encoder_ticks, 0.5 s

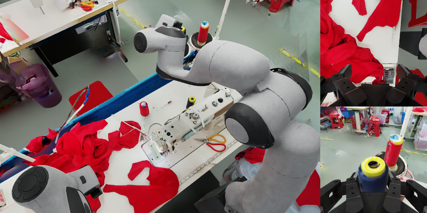R joints 5 21 -5 -97 -66 119 59, 711 -424 354, 27 -81 -52, -94 -33 2, 45. L joints 1 -40 0 -154 0 113 45, 324 265 297, -3 1 -100, -100 0 3, 85. Camera 143 91 1037, 40 -28 -88, -57 -82 0
2104,2282,1986,945,1300,3406,2723,45,2060,1591,2044,290,2052,3328,2561,85

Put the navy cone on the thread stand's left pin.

2104,2296,1977,920,1261,3444,2782,5,2060,1591,2044,290,2052,3328,2561,85
